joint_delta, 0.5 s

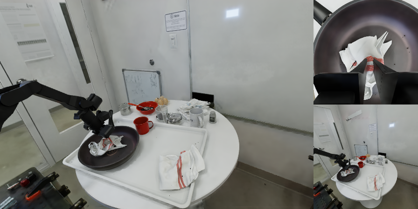R joints 17 132 89 -28 6 16, 477 123 93, 33 -1 -94, 0 -100 1, 7. Camera 134 -527 554, 70 57 -43, 57 -81 -14

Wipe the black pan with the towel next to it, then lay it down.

R468492456527481467493
